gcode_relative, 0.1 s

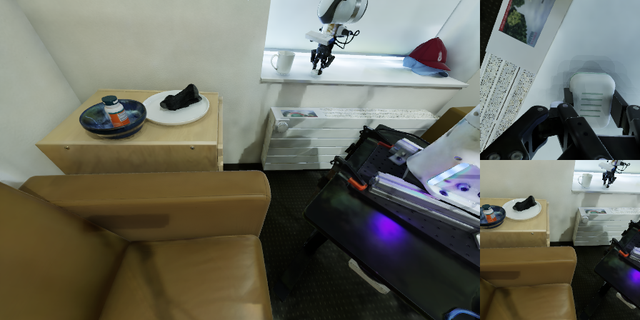R 587 -439 25, 0 -1 -100, 97 -24 0, 42. Camera 157 572 353, 47 -50 -72, -69 -73 5

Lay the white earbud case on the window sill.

G91 G1 X0.0 Y0.0 Z0.0 A0.0 B0.0 C0.0 S1.7
